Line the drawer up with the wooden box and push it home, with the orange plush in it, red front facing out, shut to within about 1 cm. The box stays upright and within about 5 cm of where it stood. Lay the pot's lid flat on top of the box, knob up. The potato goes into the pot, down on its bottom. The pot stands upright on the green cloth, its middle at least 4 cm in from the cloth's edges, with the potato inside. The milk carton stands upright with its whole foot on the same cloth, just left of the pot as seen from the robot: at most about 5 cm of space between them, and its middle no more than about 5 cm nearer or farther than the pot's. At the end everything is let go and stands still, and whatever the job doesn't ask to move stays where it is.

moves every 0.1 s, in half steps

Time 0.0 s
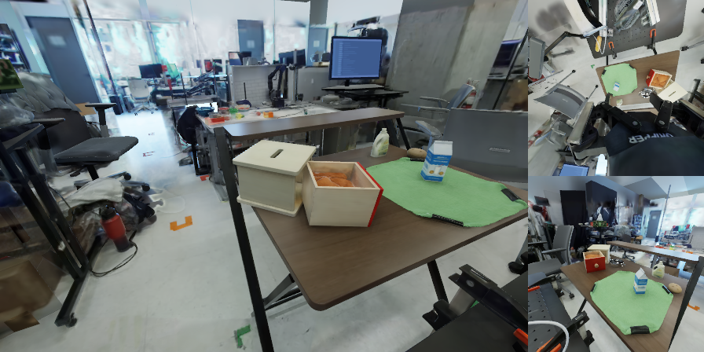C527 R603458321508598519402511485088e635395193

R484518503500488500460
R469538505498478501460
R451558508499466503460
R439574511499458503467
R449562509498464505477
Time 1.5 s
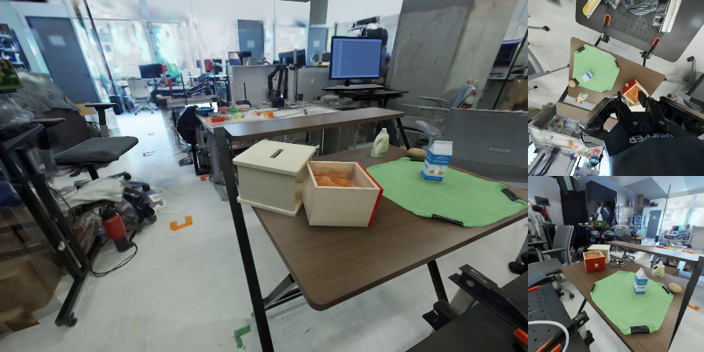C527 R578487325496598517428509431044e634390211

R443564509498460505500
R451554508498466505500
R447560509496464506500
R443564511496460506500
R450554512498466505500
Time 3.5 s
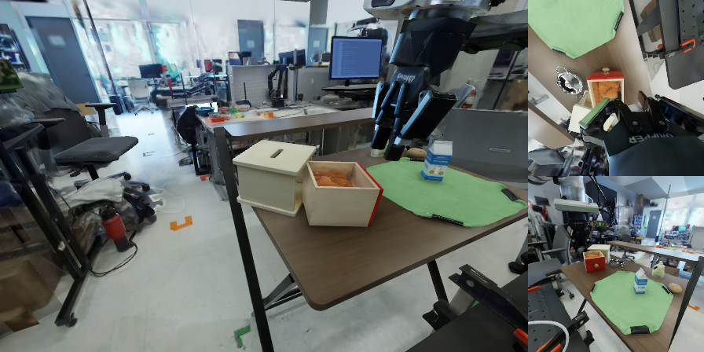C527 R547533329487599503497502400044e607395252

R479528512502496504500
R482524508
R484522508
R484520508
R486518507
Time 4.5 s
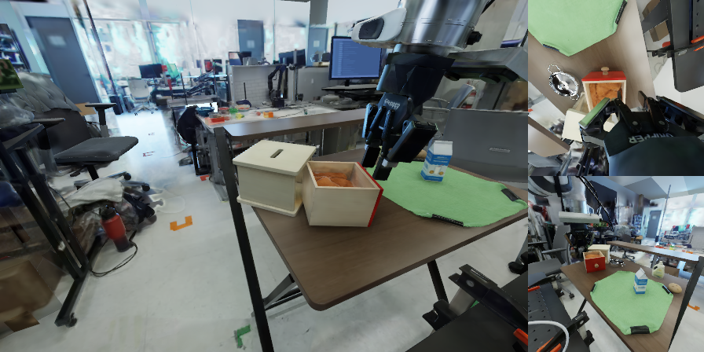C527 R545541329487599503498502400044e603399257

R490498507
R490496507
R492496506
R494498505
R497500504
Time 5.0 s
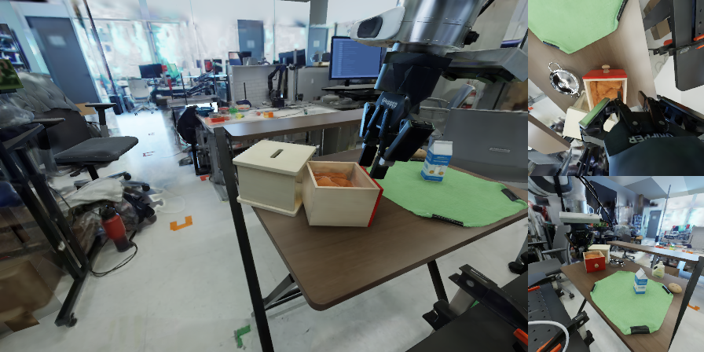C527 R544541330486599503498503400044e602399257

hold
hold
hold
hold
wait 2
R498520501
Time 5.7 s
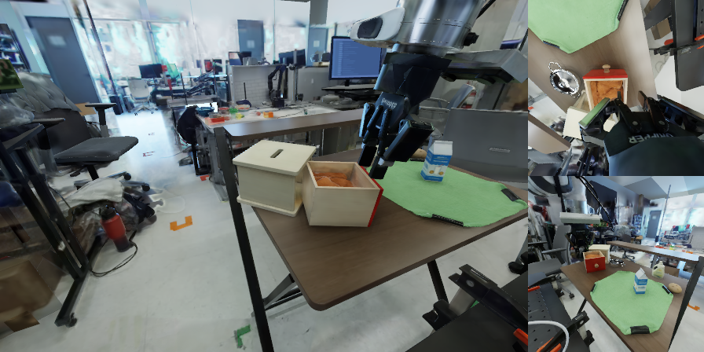C527 R544541330486599503498503400044e602399258

R497536504
R495548504
R495544504
R495540504
R494532505
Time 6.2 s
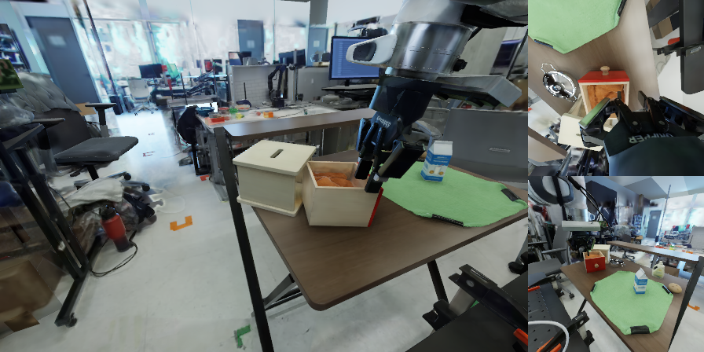C527 R543548330486599503498503400044e599402262

R494526505
R495520503
R495518503
R496518502
R496520502
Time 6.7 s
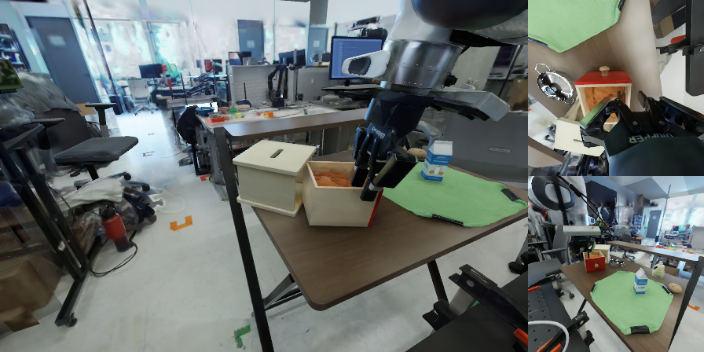C527 R543552330486599503498503400044e597404264

R496516502
R498510501
R499504503
hold
hold
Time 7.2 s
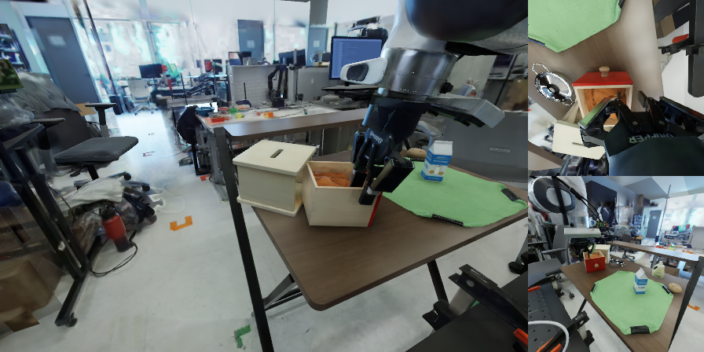C527 R542554331486599503498503400044e597406266

R500500500500498500460
R499500498500498500460
R499500498500498500460
R500500500500500500468
R502500499500500500477
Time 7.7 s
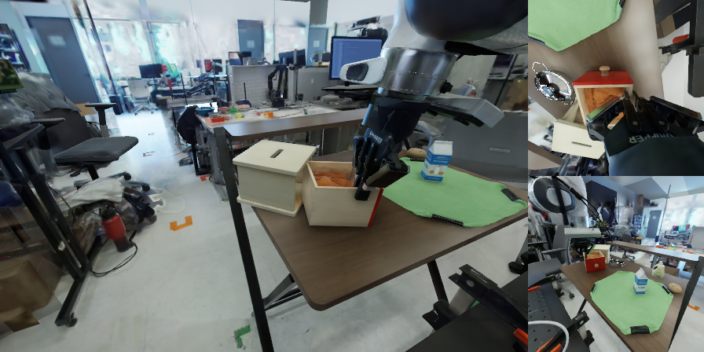C527 R542554331486599503499503400010e597406266

R502500499500500500486
R502500499500500500493
R502500499500500500493
R500496513496502500493
R498492523493504499493
R497490526490504498493
R491492528491514500493
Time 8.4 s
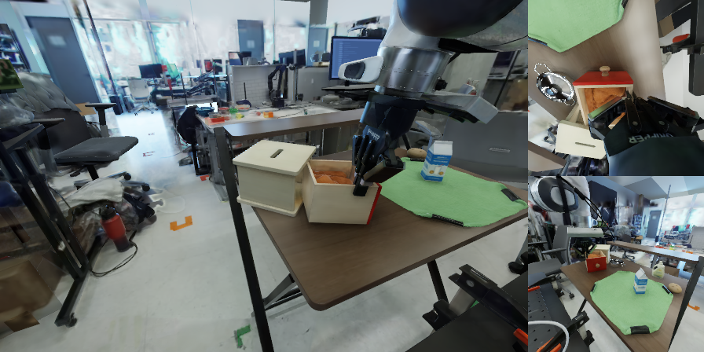C527 R542553333485599501497501400006e597406267

R490496525494520501493
R488498521496526500493
R490500516497524499493
R490498516496524497493
R490498516498524496493
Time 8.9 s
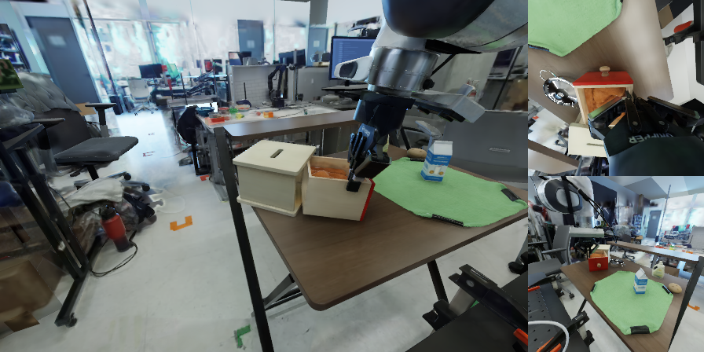C527 R541553336484599501487499401006e596407268

R489498519498526496493
R491498513498520496493
R493498510498514496493
R496496506498510496493
R499496503498508496493
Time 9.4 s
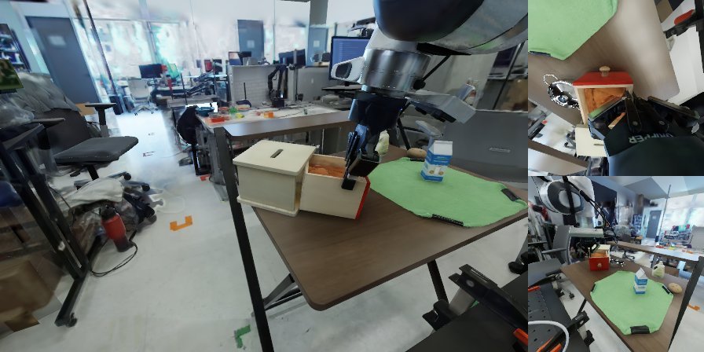C527 R539553339485599503478499402006e595408268

R499496503498506496493
R501496502498506496493
R501496502
hold
hold
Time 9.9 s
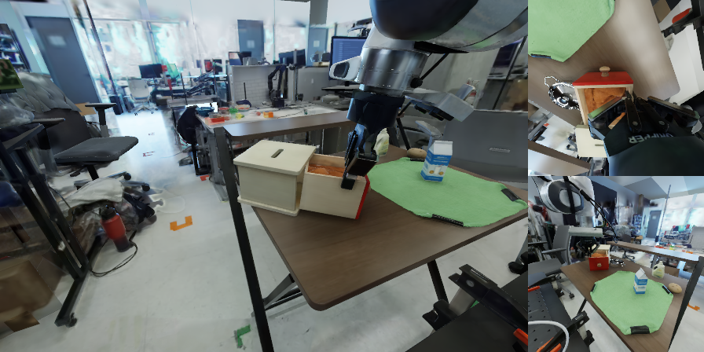C527 R539553339486599502475499403006e594408268

hold
hold
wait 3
R493498503498506496493
R487496506497512493493
R477496508497516493493
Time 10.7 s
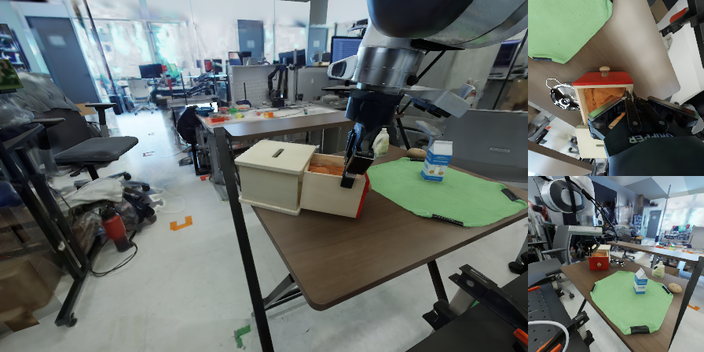C527 R539553339487599502472498404006e593409267

R468496508497514495493
R466500507498512496493
R466500507498512496493
R475502507499508498493
R477502507
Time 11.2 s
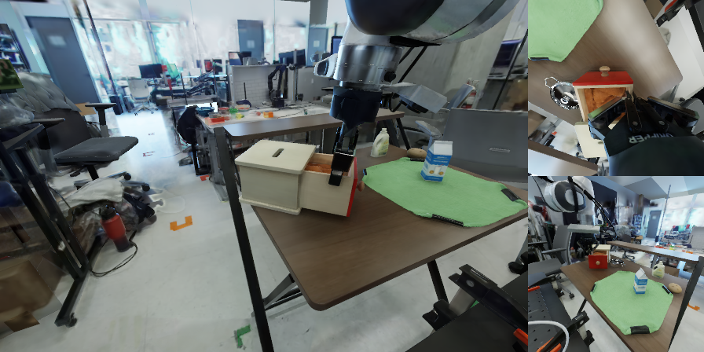C527 R533552340490599501464497407006e589410267

R478502506501504497493
R480502505
R479502503499504498493
R479502503
R479502503499504498493
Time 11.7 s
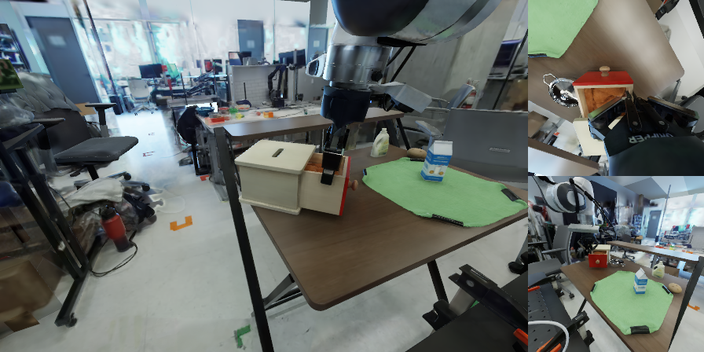C527 R529551341491600501461498408006e588412267

R483502501
R489502501
R493504499
R497504499
R499504498
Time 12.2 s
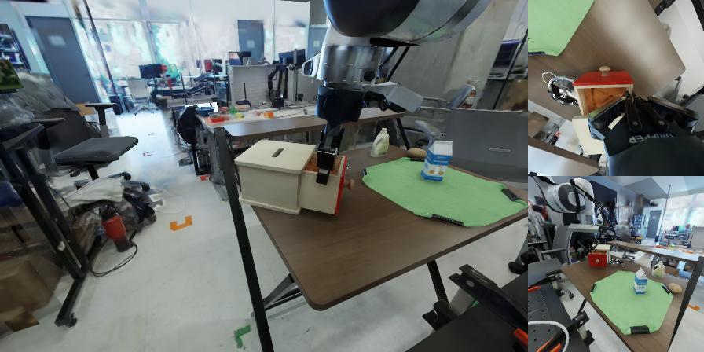C527 R528552341491600502460498408006e587412267

R499504498
hold
hold
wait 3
R501502497500500500523
R501502497500500500523
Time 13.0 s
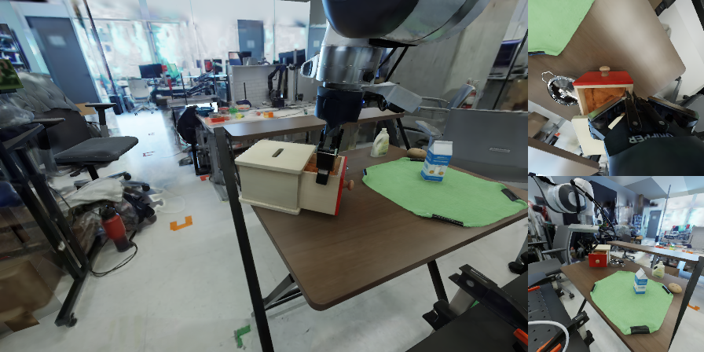C527 R528552341491600502460498408011e586412267

R501500497500500500523
R502500499500500500514
R504474498500500500505
R506446499
R521428497503500501500
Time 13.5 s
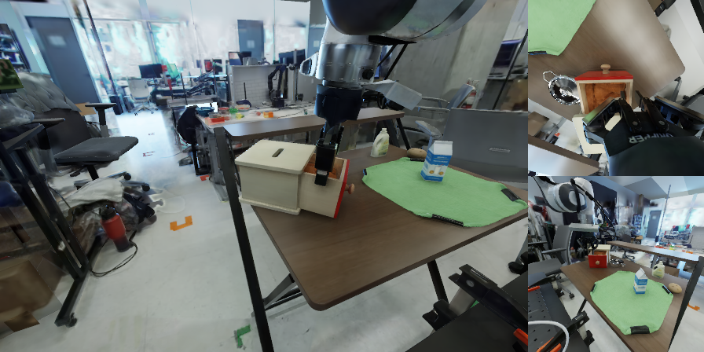C527 R528551341492600502461498408029e586412267

R537414494505500502500
R566432489512500503500
R591456482518498505500
R606478477521498508500
R585490474519496507500
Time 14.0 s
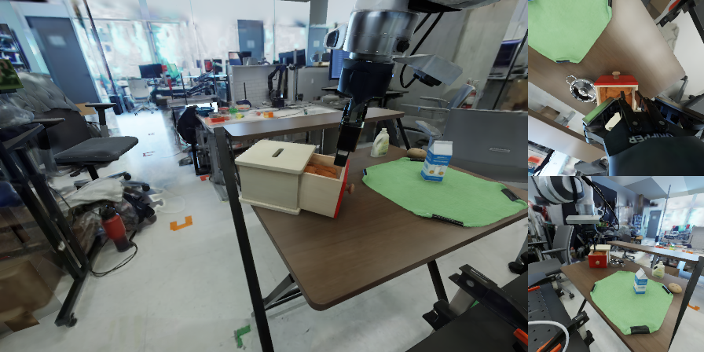C527 R538542343491599510459505409029e593405262

R583508479516496506500
R579520489513494505500
R584534496514494507500
R565524498511496506500
R547542500507496506470
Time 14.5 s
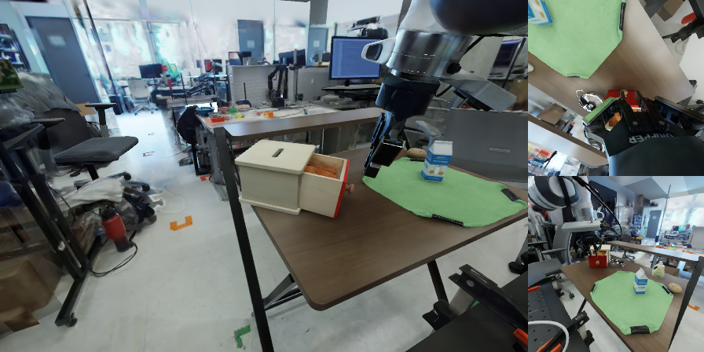C527 R552548343490598517460511409028e597404263

R526558503504498505470
R517580508504498505473
R511570508504498505482
R501578515504498505492
R486580522504498505500
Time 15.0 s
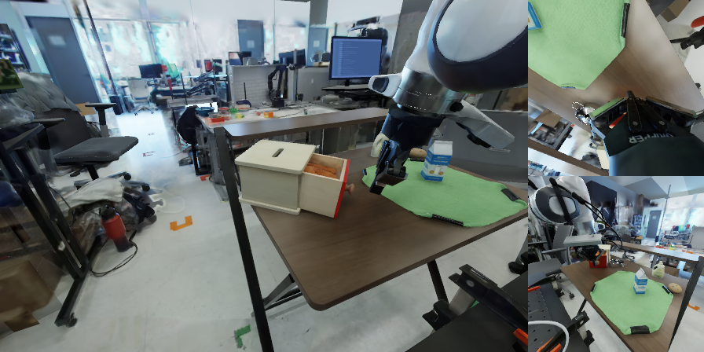C527 R556560343490598517461512409000e595410270

R482560522504498505500
R464534526504498505500
R448506531503498505500
R436482532503498505500
R432472530
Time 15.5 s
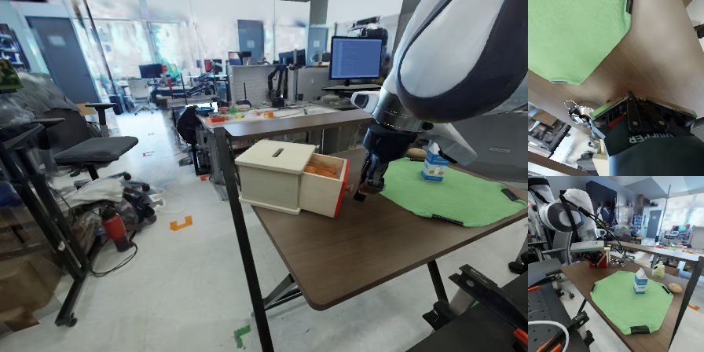C527 R549565347489598518462512408000e591416275

R429476529
R429486533
R448494526
R454504528
R460508528
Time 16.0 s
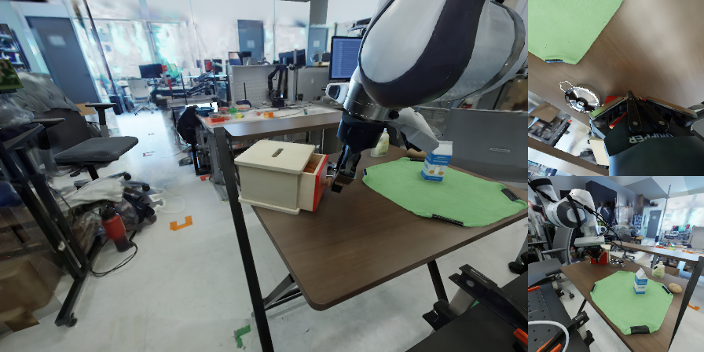C527 R538563351488598518462512408000e587417274

R463508529
R467506524
R471504523
R475504518
R477504517
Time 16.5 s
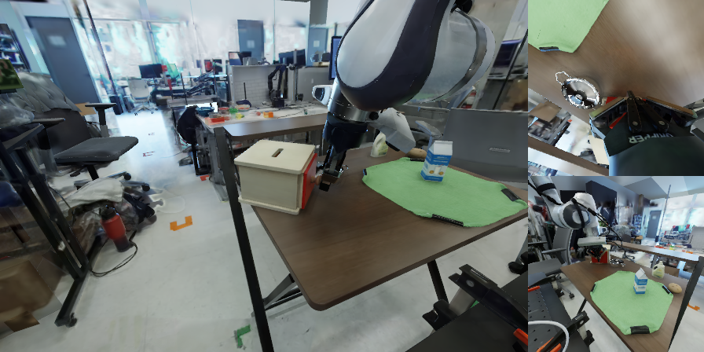C527 R533563354488598518462512408000e584421274

R479504516
R480502514
R480502514
R484502512
R489502510
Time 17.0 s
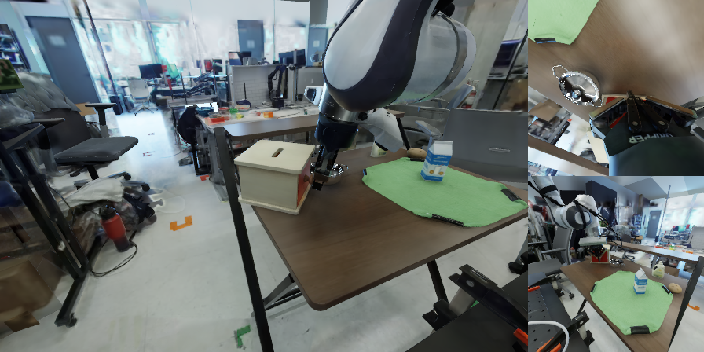C527 R529564356488598518462512408000e583422275

R494502507
R498502505
R500500504
hold
hold
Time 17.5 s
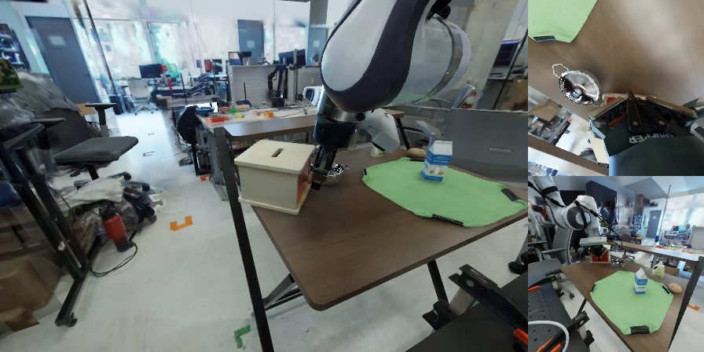C527 R529564357488598518462512408000e582423275

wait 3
R520490491
R539480484
R553470477
R563460470
R551440483497488499500
R539424497496476497500
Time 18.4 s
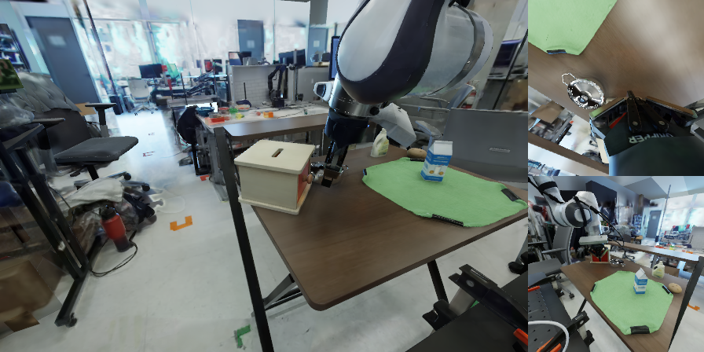C527 R535561356489598517462512408000e586420275

R528414527490462493500
R524410551487452491500
R519422573484450490540
R515436584487452491540
R507458572489458492540
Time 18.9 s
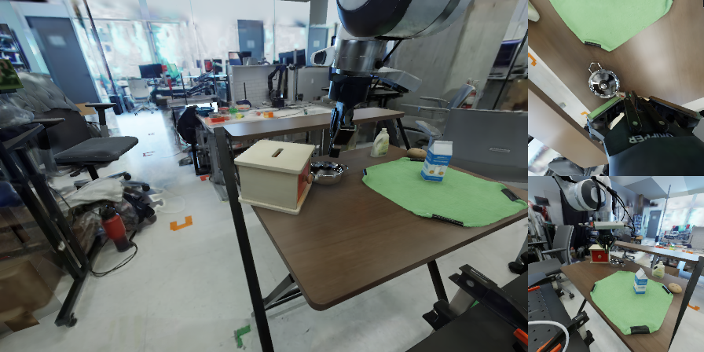C527 R541546367494600507486507401015e592417277

R500480566490462493540
R494496558491466495534
R492504553494470496525
R492504548495474498517
R493504541495478498508
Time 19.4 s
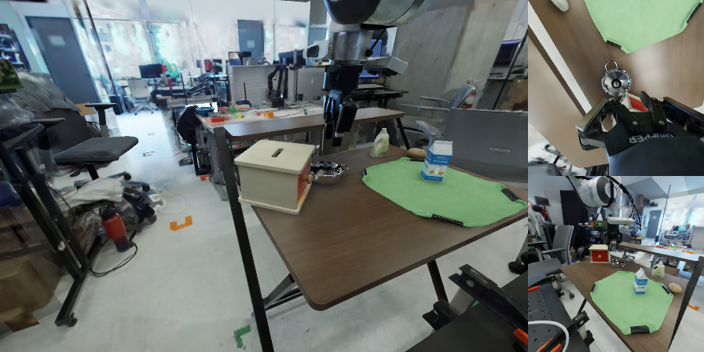C527 R542543376499600503502503400054e593422282

R491502533496482500500
R493504528496484500500
R493508523496486502500
R492510521496486502500
R494512520496486502500
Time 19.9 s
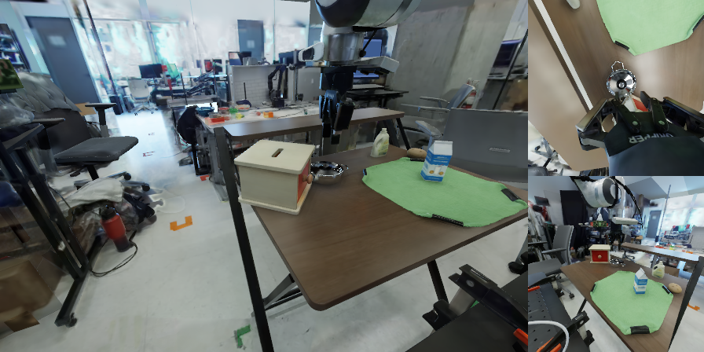C527 R542544381501600501509501400054e592426285

R494512520496486502500
R494510516497488504500
R492506511497490504500
R494504505498492505500
R493502503498494505500
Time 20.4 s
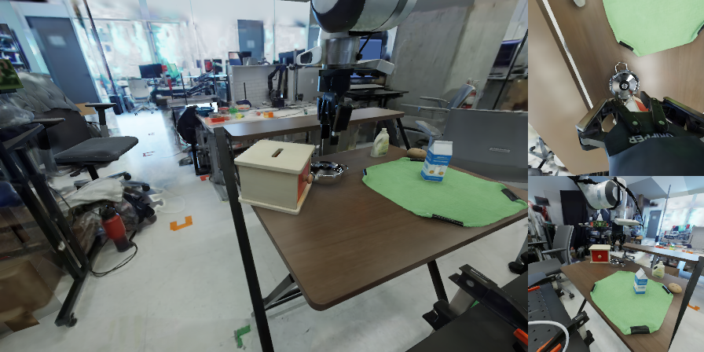C527 R542545383502600501512501401054e592429287

R494500501498494505500
R494500501498494505500
R496500500497496504500
hold
hold
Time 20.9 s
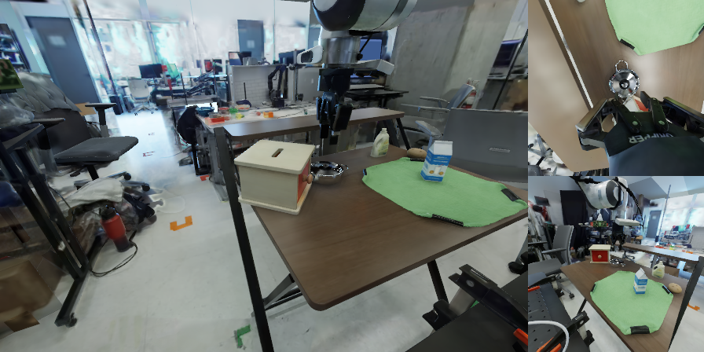C527 R542545383501600500514500401054e593429287

hold
hold
hold
hold
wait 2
R501524502
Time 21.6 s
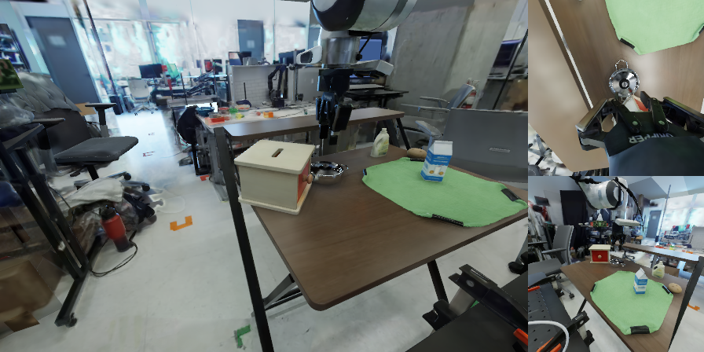C527 R541545383500600499514499401054e593430288

R503548501
R502548504
R501554506
R499552512
R498548514
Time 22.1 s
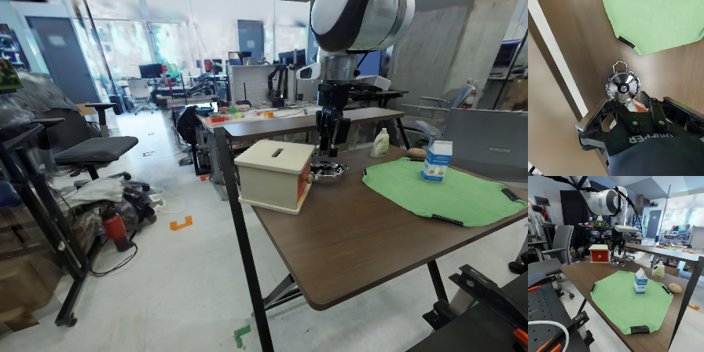C527 R542553382502600498514497401054e592433289

R498542514
R498530514505500502500
R497524512506500504500
R497520512506500504500
R496520511
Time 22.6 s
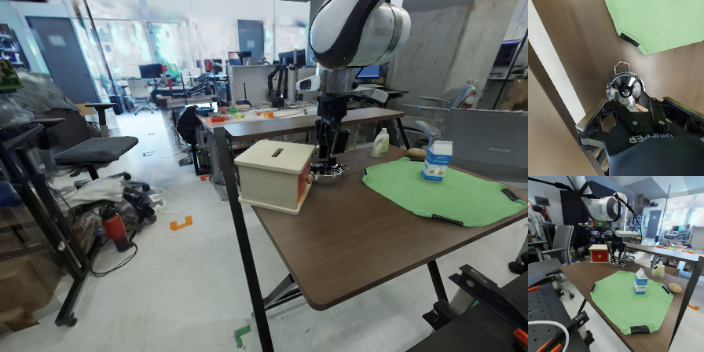C527 R542560383501600498514498401054e591437291

R497514508
R497516508
R495516509
R495518509
R495514509
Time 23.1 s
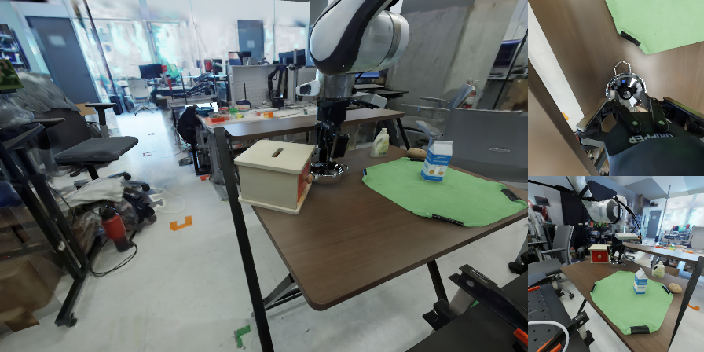C527 R542562382501600498514498401054e591439291

R498510510
R498506510
R498502510
R497502508
R495502509
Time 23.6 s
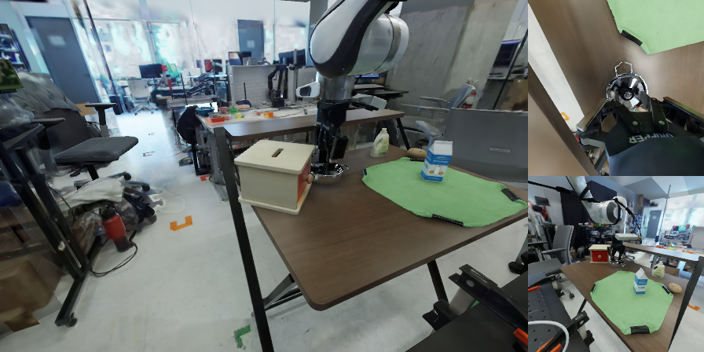C527 R542563383501600499514499401054e591439292

R498504505503500501460
R499504503501500502460
R500502500500500500460
R500500500500500500460
R500498500500500500467
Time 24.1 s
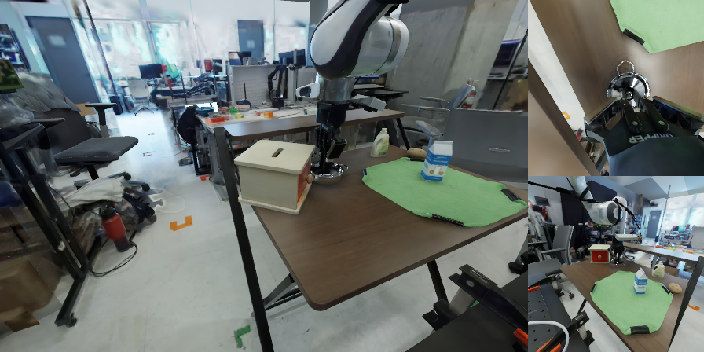C527 R542563384500600500514500401020e591440292

R502500499500500500476
R501500497500500500482
R501500497500500500483
R501478497500500500483
R501456497
R501440497
R505426496
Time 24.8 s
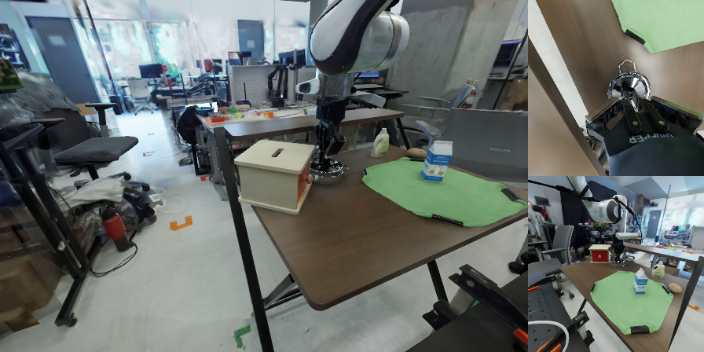C527 R541561385500600501514501401017e591439292

R524416484497496499490
R545412473495494498490
R558394453495490498490
R563378437494488496490
R522378419494488496490
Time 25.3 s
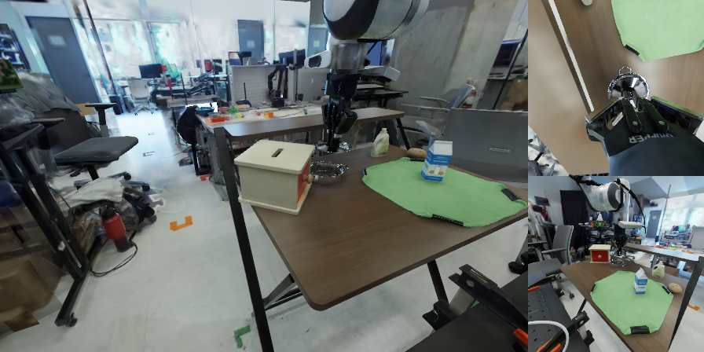C527 R546545385499600502519502402017e595428288

R478384406495488498490
R440418409495488498490
R424448418496488497490
R422472433496490495490
R424490447497494495490
